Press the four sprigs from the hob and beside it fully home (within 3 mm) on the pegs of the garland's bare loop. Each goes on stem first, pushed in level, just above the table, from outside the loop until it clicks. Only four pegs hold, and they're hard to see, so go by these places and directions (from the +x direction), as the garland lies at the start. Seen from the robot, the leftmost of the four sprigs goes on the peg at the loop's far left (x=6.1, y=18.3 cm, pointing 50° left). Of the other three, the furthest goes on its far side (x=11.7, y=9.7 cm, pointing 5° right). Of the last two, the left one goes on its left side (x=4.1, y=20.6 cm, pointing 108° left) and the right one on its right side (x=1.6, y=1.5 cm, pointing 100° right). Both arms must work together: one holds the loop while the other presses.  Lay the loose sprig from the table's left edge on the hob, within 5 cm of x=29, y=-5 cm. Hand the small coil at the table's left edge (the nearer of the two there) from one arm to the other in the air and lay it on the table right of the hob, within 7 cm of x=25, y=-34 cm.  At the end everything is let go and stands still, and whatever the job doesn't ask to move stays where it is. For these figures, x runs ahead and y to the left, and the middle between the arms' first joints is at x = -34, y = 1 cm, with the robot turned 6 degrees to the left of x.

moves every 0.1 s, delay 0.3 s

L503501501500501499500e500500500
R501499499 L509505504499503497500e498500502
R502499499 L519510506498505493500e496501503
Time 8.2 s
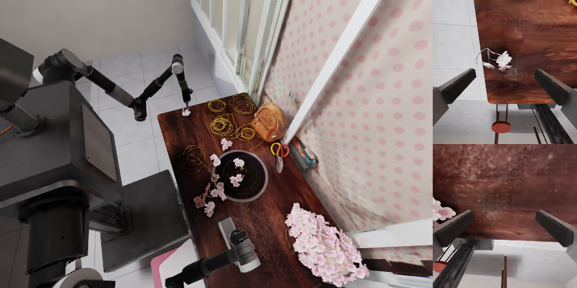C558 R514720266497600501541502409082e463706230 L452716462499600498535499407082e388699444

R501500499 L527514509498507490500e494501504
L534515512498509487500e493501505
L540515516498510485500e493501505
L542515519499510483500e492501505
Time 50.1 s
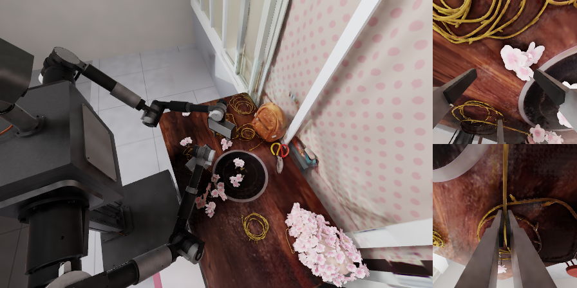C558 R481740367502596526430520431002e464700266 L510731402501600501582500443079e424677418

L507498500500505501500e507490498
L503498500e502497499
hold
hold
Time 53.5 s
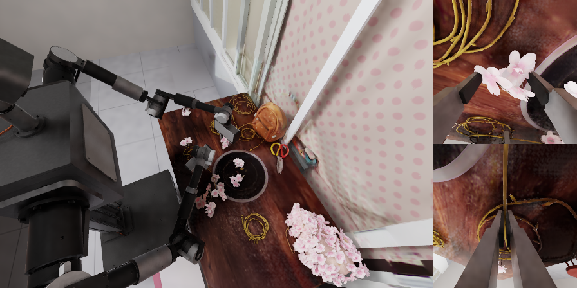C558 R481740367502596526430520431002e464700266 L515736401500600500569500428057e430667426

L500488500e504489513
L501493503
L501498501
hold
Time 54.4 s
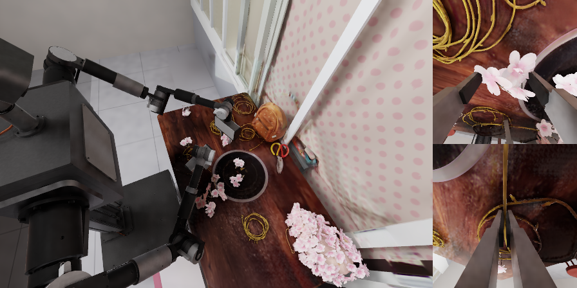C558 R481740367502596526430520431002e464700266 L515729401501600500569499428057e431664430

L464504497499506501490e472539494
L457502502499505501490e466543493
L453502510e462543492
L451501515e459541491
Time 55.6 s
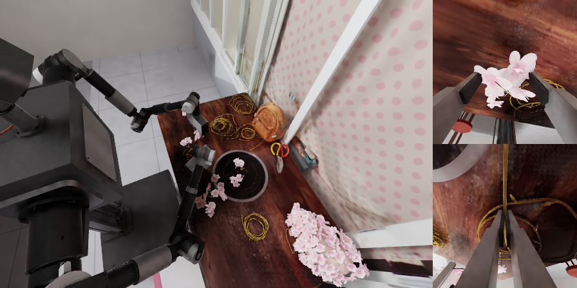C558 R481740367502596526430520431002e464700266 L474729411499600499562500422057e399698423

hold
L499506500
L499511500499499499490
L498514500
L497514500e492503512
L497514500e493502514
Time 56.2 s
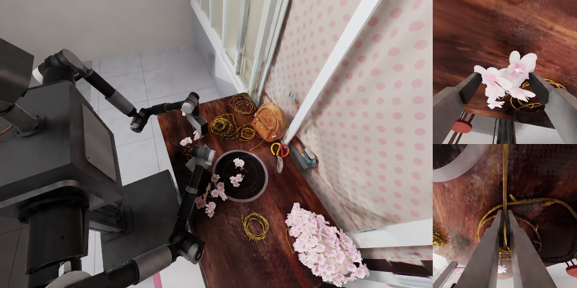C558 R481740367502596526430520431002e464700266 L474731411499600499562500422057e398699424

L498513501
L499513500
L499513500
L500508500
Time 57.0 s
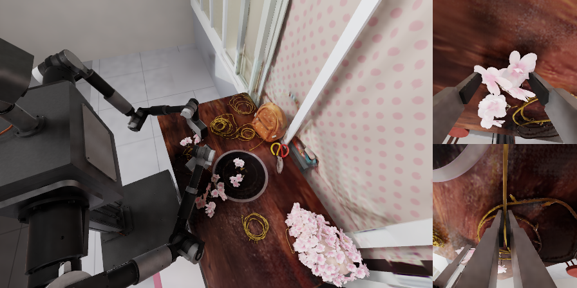C558 R481740367502596526430520431002e464700266 L473741411500600498563499422057e393701427

L498500494
L498500492
L498500493
L498500496e499500505
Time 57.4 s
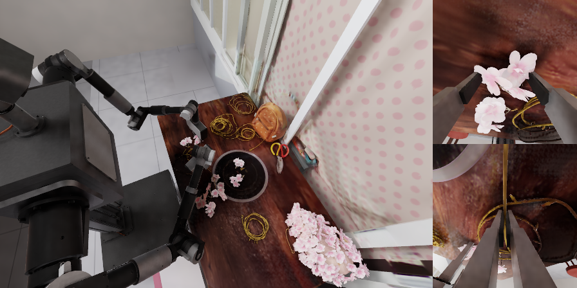C558 R481740367502596526430520431002e464700266 L473742410500600499563499422057e393701429

L498500496e499499507
L498500496
L499500496499500500490
L499500496
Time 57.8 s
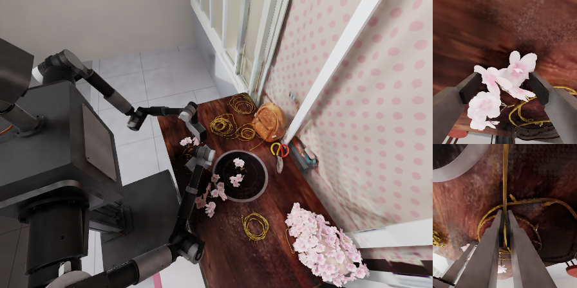C558 R481740367502596526430520431002e464700266 L472742407500600498563499422057e393702429

L499500496
L499500496
L499500497
L499500497e499499505
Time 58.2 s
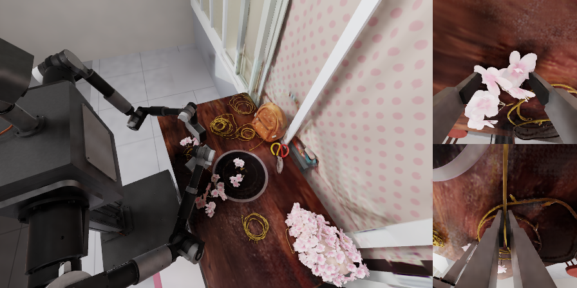C558 R481740367502596526430520431002e464700266 L471742406500600498563499422057e392702429

L499500497e500499506
L499500498
L499500498
L499500498
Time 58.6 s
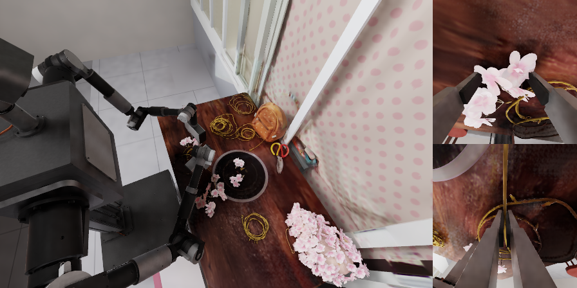C558 R481740367502596526430520431002e464700266 L471742405499600498563499422057e393702429

L499500497
L499500497
L499500497
L499500497
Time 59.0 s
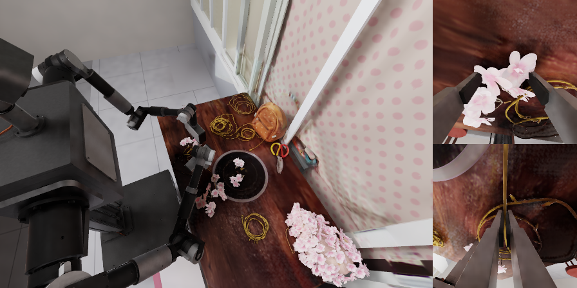C558 R481740367502597526431520431002e464700266 L470742404500600498563499423057e392702430

L499500497e500499505
L499500497e500499506
hold
hold
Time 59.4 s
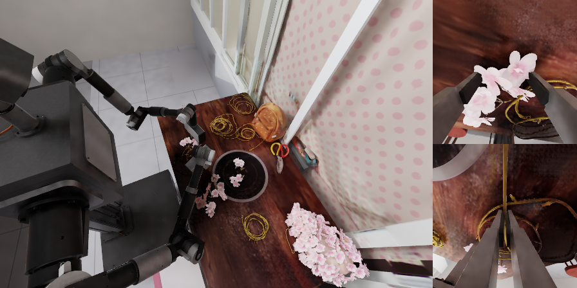C558 R480740367502597526431520431002e464700266 L470742404500600499563499423057e392702430

hold
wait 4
R500500500500500500490 L499500499500500500518
L499500499500500500518
L500500500500500500506
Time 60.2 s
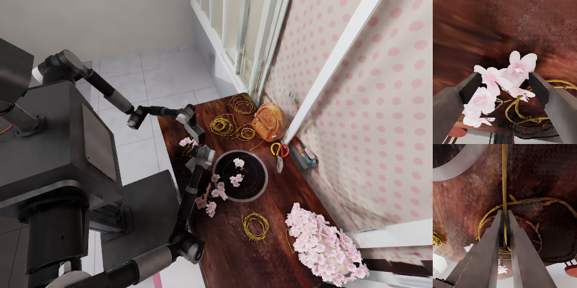C558 R480740367502597526431520431002e464700266 L470742404499600499563499423057e393701431

hold
hold
hold
R500500500500500500523 L500495500
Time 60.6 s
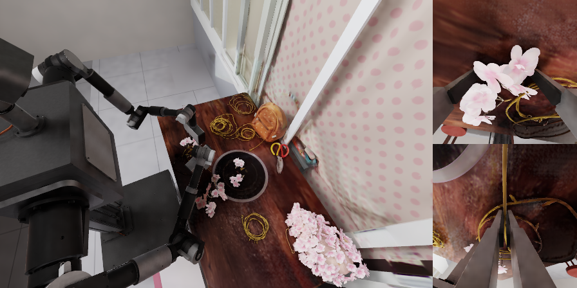C558 R481740367502597526430520431002e464700266 L469742403499600499564500423073e392701431

R501500500500500500523 L501489501
R500495500500500500508 L501489501
R500490500 L501491501
R500489500 L500492501
R501488500 L500492501
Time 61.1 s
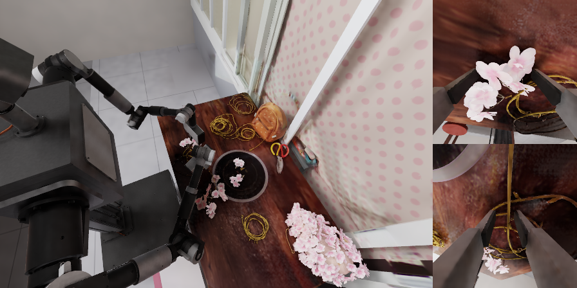C558 R481740367502597526430520431024e464700266 L469740402499600498563499422073e393701430

R501488501500500500514 L501492501
R500488501500500500514 L501492501
R500488500500500500518 L500492501
R501488500500500500515 L500493501e503497506
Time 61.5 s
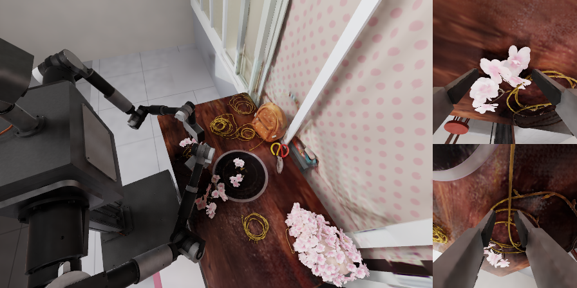C558 R481735367502597526430520431029e465699267 L469737402499600498562499422073e394700430

R501488500500500500519 L501493500500499499505e504496507
R500489500501500500515 L501492501500500499505
R500489501501500500518 L500492501500500500505
R501488500500500500515e509494503 L500492501
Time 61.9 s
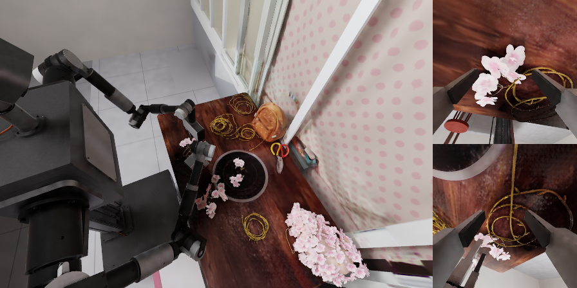C558 R481730367502597526430520431058e467697269 L469733402499600497563498422075e396699431

R501493500e508495501 L500495501
R501498500
hold
hold
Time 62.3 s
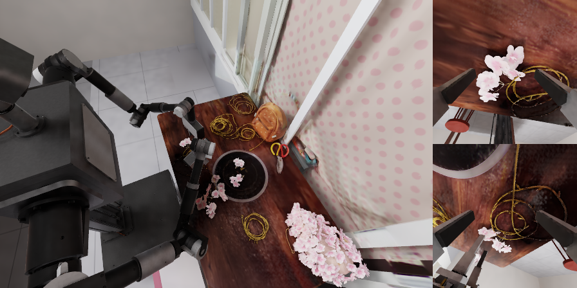C558 R481726367502596527430520431082e469696270 L469731402499600497562498422082e397699432

hold
R503500501e501499501
R509500502499499499500e502497504
R517500504498496498500e505494507
R525500506498494497500e507491509
R531500507497493496500e509488511
R536500507496491496500e511485514
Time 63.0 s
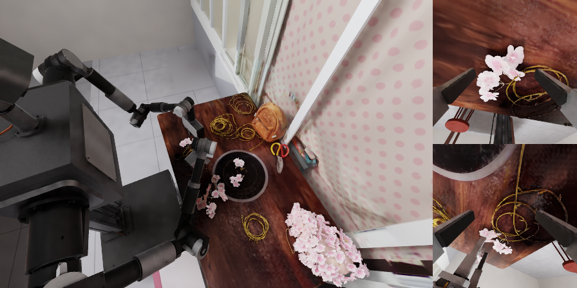C558 R483726367502597525432520429082e470695271 L469730402499600497563498422082e397698432

R540499507496489497500e512483515
R541499506496488497500e512481516
R542498505495487497500e512479517
R541498504494486497500e512477518
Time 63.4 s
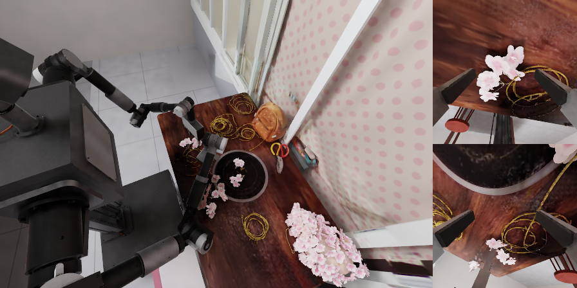C558 R497726370504598521443520420082e474689276 L469730402499600497563498422082e397698432

R538498502494486498500e511476518
R535498501494485499500e510476517
R531498500495484499500e510476516
R527498498495484500500e509477514
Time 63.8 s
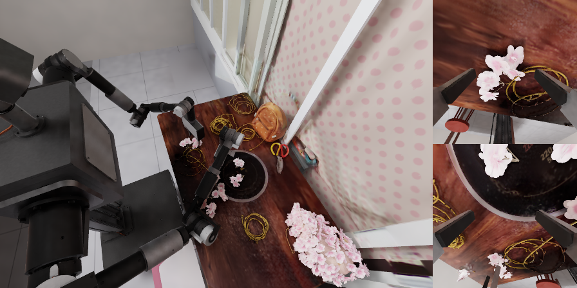C558 R515726371505599514462515409082e479681283 L469730402500600497563498422082e397698432

R523499497495485501500e508477514
R518498497495486501500e506478513
R514498497496487501500e505480512
R511499498497489501500e504483510
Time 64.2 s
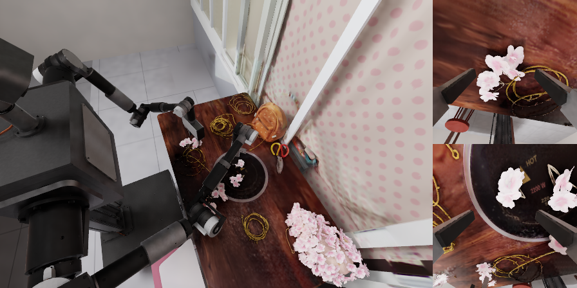C558 R527726371503600507485507401082e483671289 L469730402500600497563498422082e397698432

R508500497497491501500e503486508
R505499498498493501500e502489506
R503499499499496501500e501493504
Re500496502
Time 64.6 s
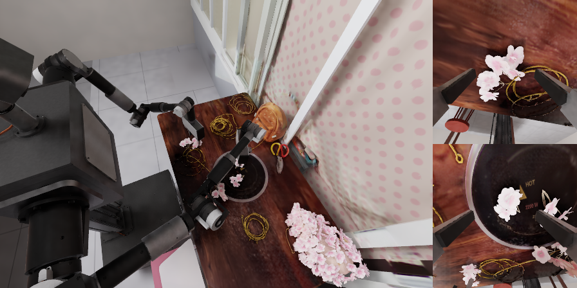C558 R533726369501600501504501400082e485664294 L469730402500600497563498422082e397698432

hold
hold
hold
hold
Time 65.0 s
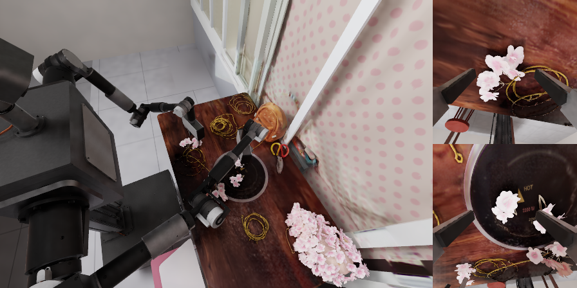C558 R534726369500600500509500400082e486661295 L469730402500600497563498422082e397698432

R499506500500500500494
R499512499500500500494
R499509499
R499509499499500500491
R499512499499500500492
R499514499500500500495
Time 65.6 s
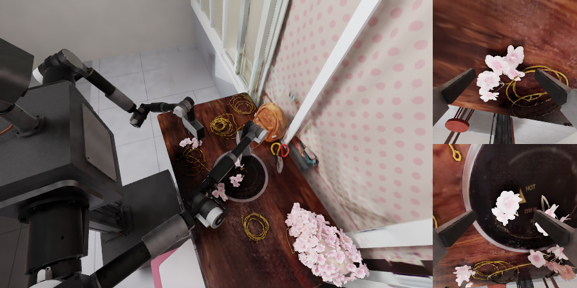C558 R534728369500600500508500400077e485662295 L469730402500600497563498422082e397698432

R499514499
R499514499
R500514499
R500513500
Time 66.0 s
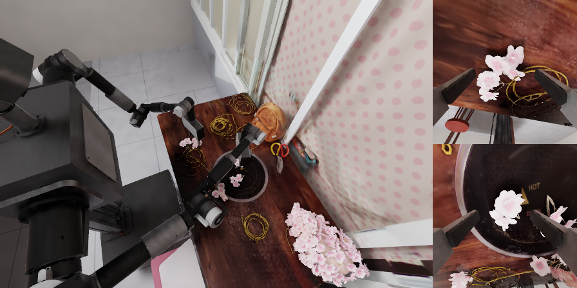C558 R534733369500600500508500400068e484663295 L469730402500600497563498422082e397698432

R499513500
R499511500
R499510499
R500506500500500500492
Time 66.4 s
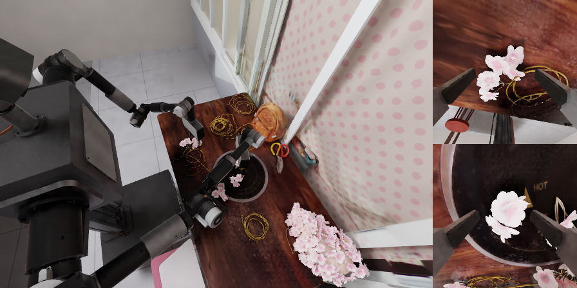C558 R534739368500600500508500400067e484664295 L469730402500600497563498422082e397698432

R500502500500500500492
R500500500500499500483
R500500500500499500483
R500500500500500500483
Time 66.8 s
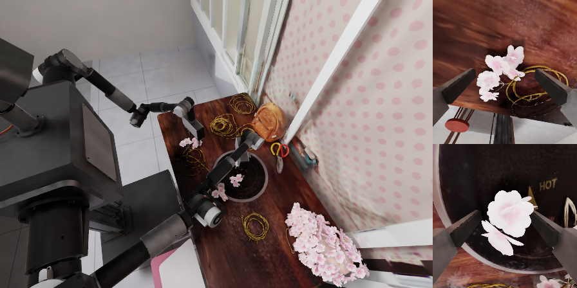C558 R534742368500600500508500400062e483664295 L469730402500600497563498422082e397698432

R500500500500500500483
R500500500500500500483
R500500500500500500492
R500500500500500500492
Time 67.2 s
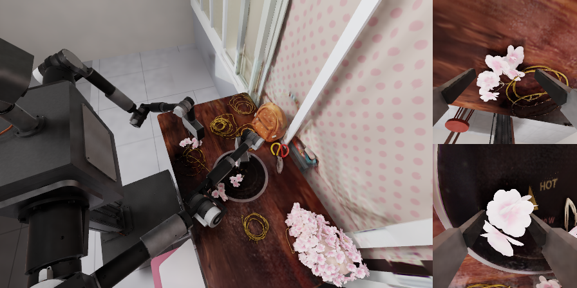C558 R534742368500600500509500400047e483664295 L469730402500600497563498422082e397698432

R499495500500500500492
R500490500
R500488500
R500488500
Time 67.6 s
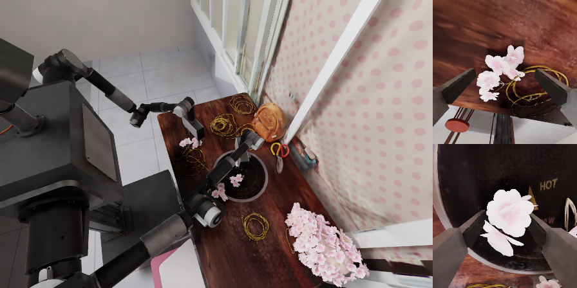C558 R534742368500600500509500400047e483664295 L469730402500600497563498422082e397698432

R501488501e498497504
R500489500e498497504
R498488502
R500488501
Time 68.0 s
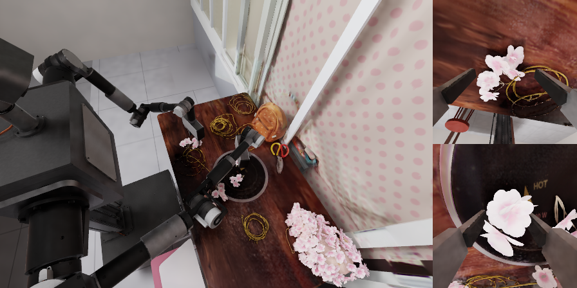C558 R534737368501600499509499400047e483664295 L469730402500600497563498422082e397698432

R500488501
R501488500
R500493500
R500498501
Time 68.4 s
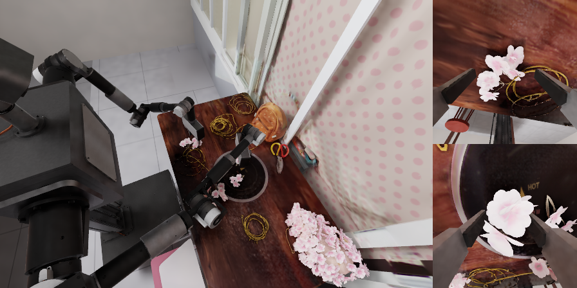C558 R534733368500600499510499400047e483664295 L469730402500600497563498422082e397698432

hold
hold
hold
R499500500500501500490e500498501
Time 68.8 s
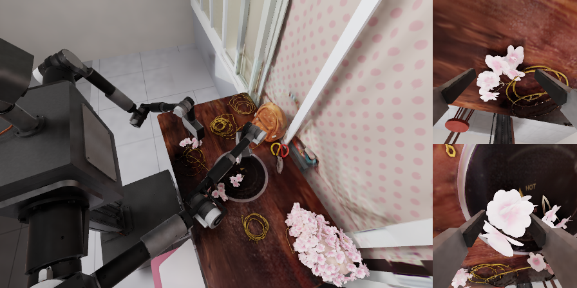C558 R534730368501600500510500400047e483663295 L469730402500600497563498422082e397698432

R494500502500504501490e498500502
R488501505500508501490e495503503
R482501508500512500490e493506503
R477502510500514500490e490508502
R473503511500516500490e489510503
R470502512500518501490e487510503
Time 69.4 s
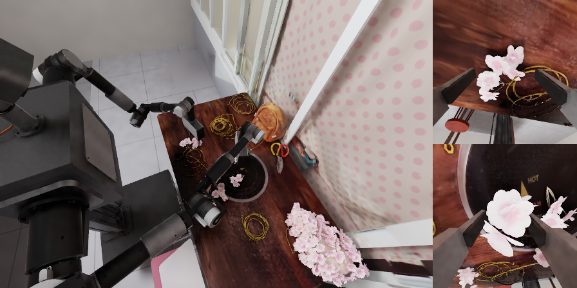C558 R531730370500600500500500400047e482664296 L469730402500600497563498422082e397698432

R468502512500518501490e486511503
R467501512501518501490e486512502
R468501510501518501490e486512501
R469501509500516501490e487510502
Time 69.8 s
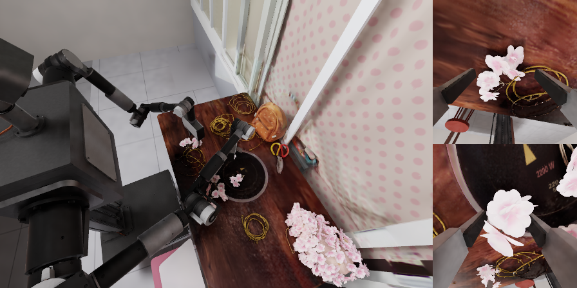C558 R520731374499600500474500403047e477668297 L469730402500600497563498422082e397698432

R472500508500514501490e488508502
R476499507500512500490e490507501
R482500505500509500490e493506500
R489500503500505500490e496504500
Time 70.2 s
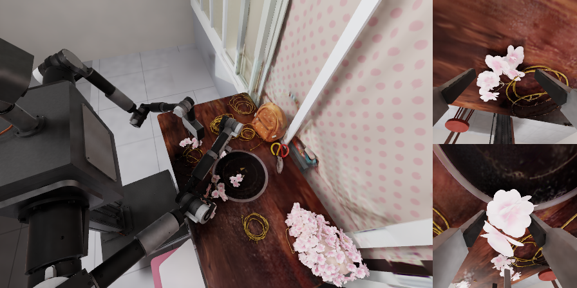C558 R507731378498600501450500414047e472672298 L469730402500600497563498422082e397698432

R496500501e498502500
hold
hold
hold
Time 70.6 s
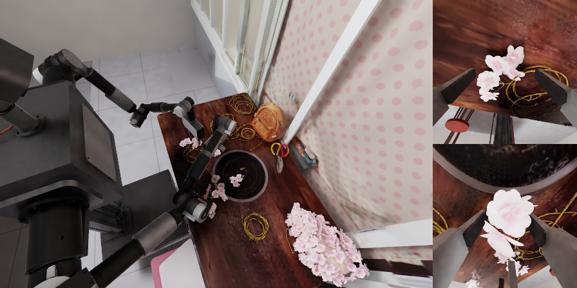C558 R500731380498600502440500420047e470674298 L469730402500600497563498422082e397698432

hold
L500500499500501500500e500500499
L500500496500505499500e499501498
L500500492500510497500e496503495
L499500489499514496500e494506493
L498499485499518495500e492507491
L498498482499521494500e491507489
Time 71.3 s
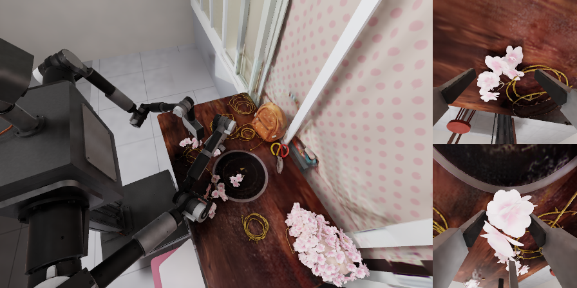C558 R500731380498600502440500420047e469674298 L470730402501600498559498419082e397699431

L498497480499523493500e490508488
L497496480500524493500e489509487
L497495479500525492500e488509487
L497494478500526491500e487509487
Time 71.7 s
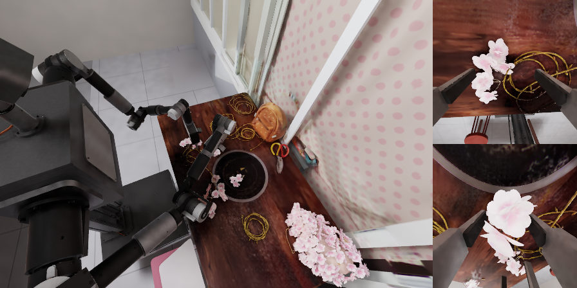C558 R500731380498600502440500420047e469674298 L469729396508600495533493406082e393702428

L496493479501525491500e486508486
L496492480501523491500e487508486
L496492482501522492500e488507488
L496492484501520492500e489506489
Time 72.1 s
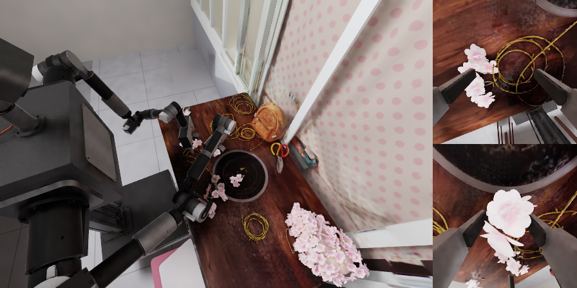C558 R500731380498600502440500420047e469674298 L468726387519598491495492400082e388705422

L497492486501517493500e490505490
L497494489502513494500e492504491
L498495492501510495500e494503494
L498497495500506498500e497501496
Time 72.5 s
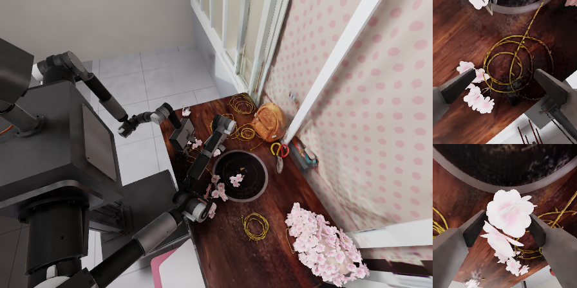C558 R500731380498600502440500420047e469674298 L467723380527595486463496407082e384708418

L499499498e499500498
hold
hold
hold
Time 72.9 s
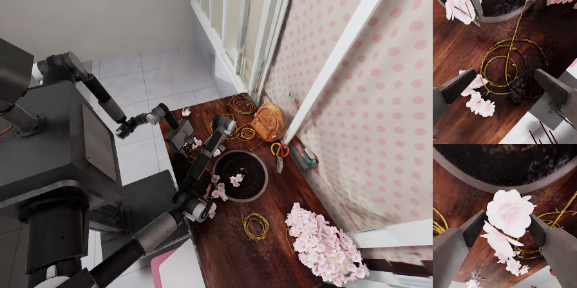C558 R500731380498600502440500420047e469674298 L466721377530594483452500412082e381709415

hold
R501502500500499500490 L500506501501500500492
R502504500 L500512501501500500492
R502503499500499501490 L499509500
R502503500500498501490 L499510501500500500488
R503505500 L499513501500500500492
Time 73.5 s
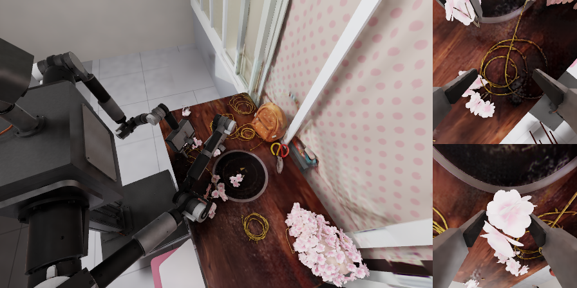C558 R500731380498600502441500419047e469674298 L467722377531594483452500412076e381709415

R502503500 L499509501
R501503499499499500490 L499508500500500500487e497501507
R502504499499498500490 L500512500500500500492e494501507
R502505500 L499514502501500500486
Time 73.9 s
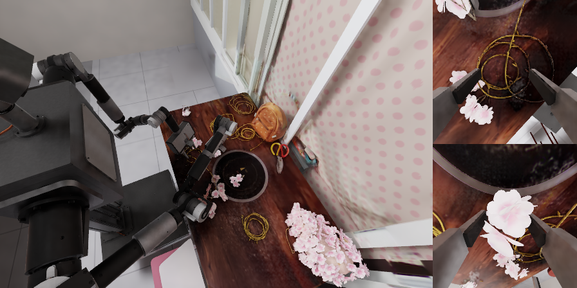C558 R501733380497600501442499418047e470674298 L466726377531594483452500412066e378710417

R502506500500499500490 L499514501500500500492
R501507499e505499498 L499514501500500500485
R499507499e504499498 L499514501500500500492
R501507498 L499514501500500500491
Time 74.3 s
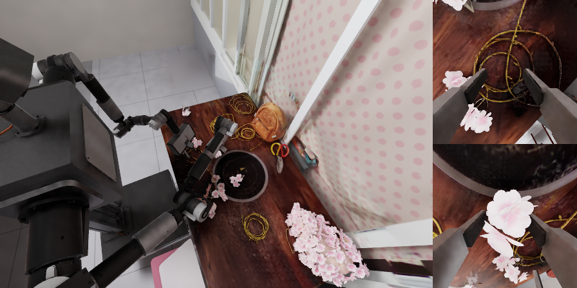C558 R502735380496600501444499417047e470673299 L467731377531594484452501412049e375710419

R500507499 L499514501500500501492
R500507500 L499513500
R500507500 L500512500
R500504499 L499507500
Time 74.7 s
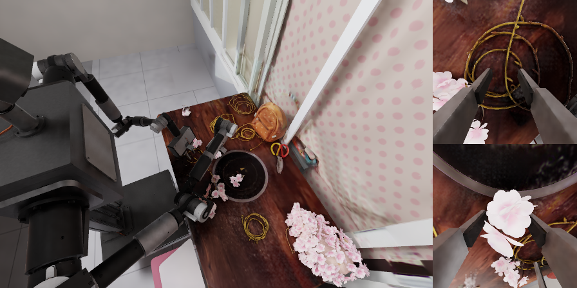C558 R502737380496600501444499417047e471674298 L466737377531594483452500412034e372711420

R500504499 L499502501500500500492e496501494
R500505500 L500500500500500500492e497501494
R499506500 L500500499500499500483
R499506500 L500500500500500500484
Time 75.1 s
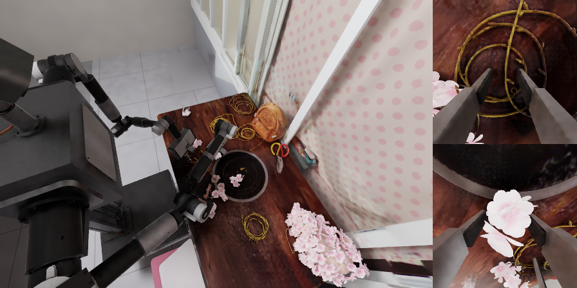C558 R502739380496600501444499417047e471674298 L466741378530594484452500412030e371712420

R497504498 L500500500500500500488
R495502497 L500500501500500500491
R494502497
R494501497
